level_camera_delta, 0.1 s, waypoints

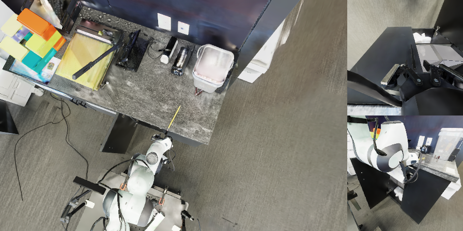R -67 1592 138, 15 89 42, -94 0 34, 55. Camera 1833, 0 98 18, 100 0 0

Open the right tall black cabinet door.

R503508509501500500499
